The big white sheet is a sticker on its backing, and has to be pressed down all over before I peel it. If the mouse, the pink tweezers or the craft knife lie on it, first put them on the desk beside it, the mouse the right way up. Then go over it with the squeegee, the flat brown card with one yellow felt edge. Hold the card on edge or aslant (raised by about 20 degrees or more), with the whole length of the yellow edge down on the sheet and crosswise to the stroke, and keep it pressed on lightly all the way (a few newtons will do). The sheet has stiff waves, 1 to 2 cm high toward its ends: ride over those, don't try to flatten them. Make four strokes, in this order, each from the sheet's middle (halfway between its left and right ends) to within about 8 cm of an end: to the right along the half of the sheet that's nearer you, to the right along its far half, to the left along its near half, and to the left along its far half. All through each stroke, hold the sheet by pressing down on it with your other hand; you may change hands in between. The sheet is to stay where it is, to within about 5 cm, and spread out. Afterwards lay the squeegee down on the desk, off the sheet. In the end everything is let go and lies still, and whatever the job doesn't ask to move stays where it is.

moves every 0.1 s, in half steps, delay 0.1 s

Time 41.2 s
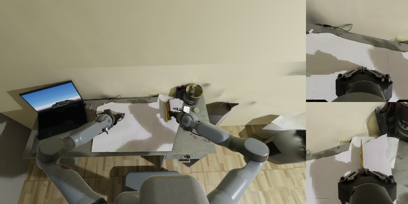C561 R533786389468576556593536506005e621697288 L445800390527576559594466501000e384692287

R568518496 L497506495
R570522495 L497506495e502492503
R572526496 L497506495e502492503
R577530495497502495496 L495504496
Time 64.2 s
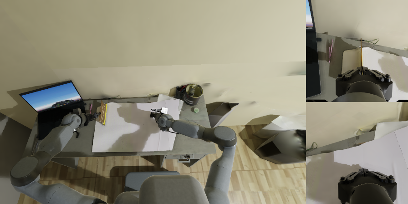C561 R498800393469577556594534506000e594704308 L400785384529575559593463501005e369688264

R502504496 L449518486496496505496
R502504496 L466516486496498505496e501486502
R501504497 L473490486e499476494
R500504496 L474468488
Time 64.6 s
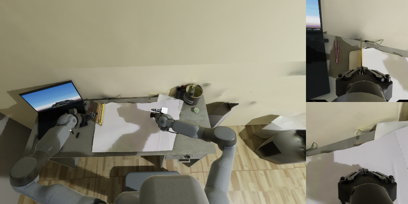C561 R498800393469577556594534506000e594704308 L394785383527577558594465502005e369686263

R502504496 L482466494
R502464496 L504458502
R501424497 L513454502
R496430505 L510464505
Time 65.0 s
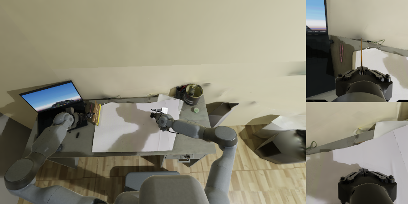C561 R499796391470579554594533505000e594702308 L392778382526578557594466504004e368684261

R495462510 L508486505e502486499
R497498502 L503502501e501488502
L504504500
R500500500 L500500500
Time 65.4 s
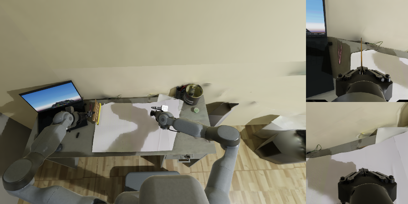C561 R498792392469578555594533505000e596700308 L393777382526578558594466503004e368682261

R500500500 L500500500
hold
R498496501
R498494504
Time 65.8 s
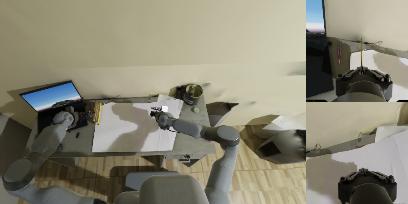C561 R498793391469578555594533505000e596700308 L393777382526577558594466503004e368682261

R498494504
R498494504
R498494501
R498496501
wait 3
R500494493499500498540 L495484489
R501490483499500498540 L491466477
R499482468498500501540 L479442450503486498496
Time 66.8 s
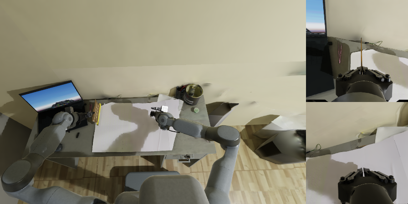C561 R498791390470578555594533505028e596699307 L392775380526578557594466503004e367684254

R500478458498500501540 L473428425507474496496
R500470446500500500540 L478454413512454488496
R499464437500500500537 L485480418518438484496
R499462428498498501521 L491504412518434484496
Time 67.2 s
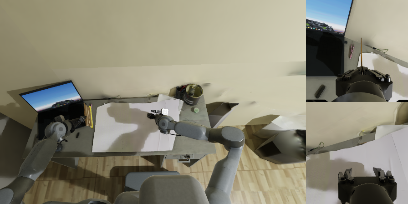C561 R498786380470578555594533505080e600697305 L382767364507572569585460533004e363691230

R500460430498498501509 L492506418517436485496
R502460431 L493508420517436485496
R501460432 L489516416516434483496e520550429
R500462430 L489520416516434483496e518542449
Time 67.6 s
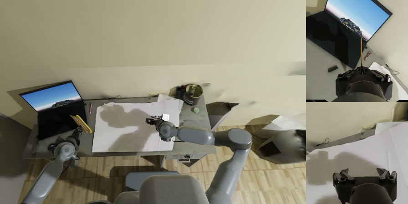C561 R499778367470578555594533505089e605693302 L376769348476563574555446564004e364702211

R500462430 L487514421517432485496
R500462430 L485512422517434485496
R501460432 L483514422517436485496
R501464436 L484526432513444487496e550636467
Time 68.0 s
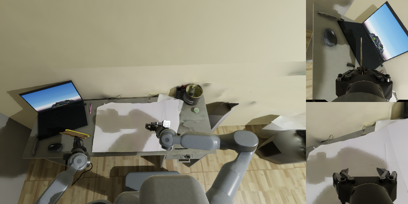C561 R499770353470578555594533505089e609690300 L370771331446558561513434574004e369713205

R500468442 L490534445511452487496e592698456
R501476455 L507554473509470488496
R498482466 L505556492506486494496
R501486474 L500552496e552564485
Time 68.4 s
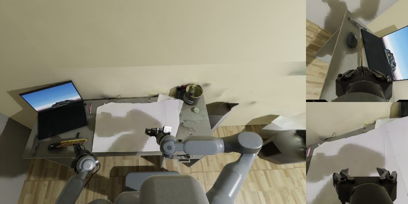C561 R499765345469578555594533505089e610688299 L368781324436558551492429570004e381736200

R500490477 L500540500e555562483
R502494487 L501520502
R501498495 L498506501
L499496503
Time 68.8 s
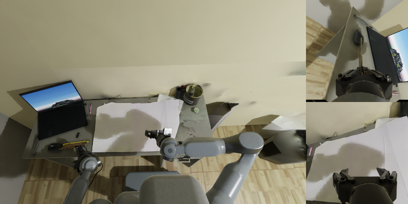C561 R499763342469578555594534506089e611687298 L368786323436559550491430570004e387743198

hold
R501502497
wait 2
L499502503
L498506501
L500512500e544540487
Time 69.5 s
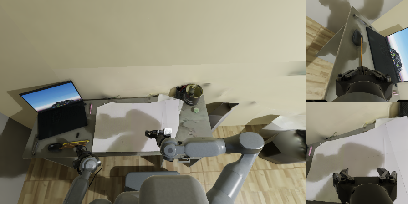C561 R499763342469578554594533505089e611687298 L368786324436558550491429570004e389745198

L502514499e558550484
L501512497
L496506500
L498508501e547534493
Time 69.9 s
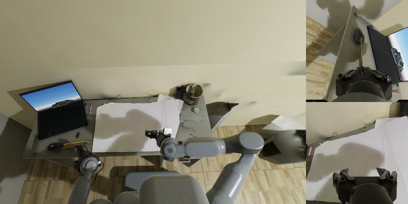C561 R499763342469578554594533505089e611687298 L368788324436558550491430570004e396752196

L500508500e559544492
L501510497
L500500500
hold
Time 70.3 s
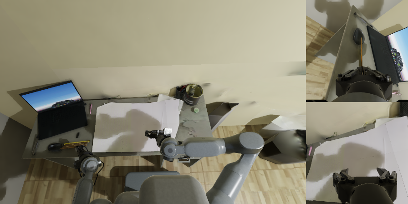C561 R499763342469578554594533505089e611687298 L368789324436558550491429570004e402756196

hold
hold
L500502500500500500526
L500502500500500500526
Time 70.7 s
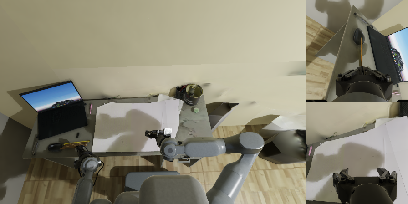C561 R499763342469578554594533505089e611687298 L368789324436558550491429570008e402756196

L500502500500500500521
L500502500500500500506
hold
hold
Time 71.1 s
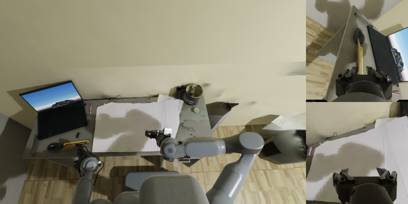C561 R499763342469578554594533505089e611687298 L368789324436558550491429570029e402756196

hold
L502512492
L502522485
L505530469e552516466
L506528464e564518459
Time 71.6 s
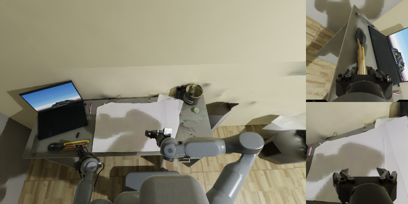C561 R499763342469578554594533505089e611687298 L369792321436558551492429570029e405756192

L506510452500498500540
L504486446501500502540
L506444445501500502540
L507408446500500500531e520478453
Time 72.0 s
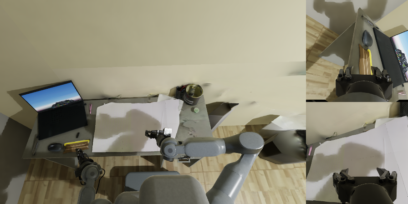C561 R499763342469578554594533505089e611687298 L370791311436558550491430571070e412755183

L506390456503502501519e518482464
L505394457503500501509
L503424470
L503448482
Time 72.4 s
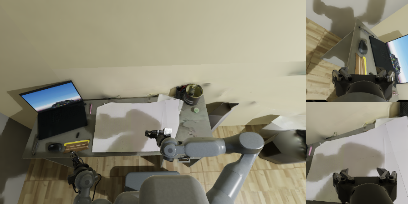C561 R499763342469578554594533505089e611687298 L371772303436558550491429570088e414751176

L501478490
L501490497
hold
hold
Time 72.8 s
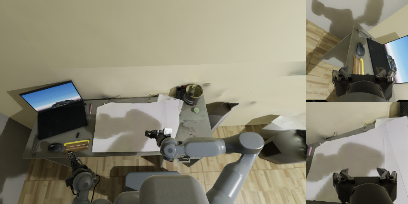C561 R499763342469578554594533505089e611687298 L371769302436558551491429570088e414750175

hold
hold
hold
hold
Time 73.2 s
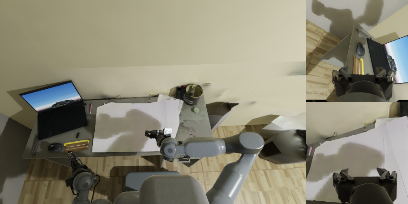C561 R499763342469578554594533505089e611687298 L371769302436558551491429570088e414750175

hold
hold
hold
hold
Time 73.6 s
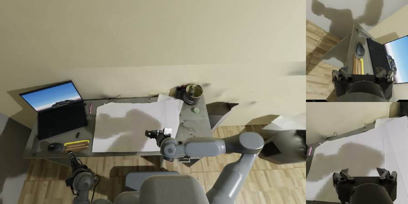C561 R499763342469578554594533505089e611687298 L371769302436558551491429570088e414750175

hold
hold
hold
hold
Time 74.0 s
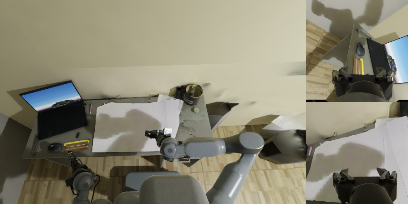C561 R499763342469578554594533505089e611687298 L371769302436558551491429570088e414750175

done
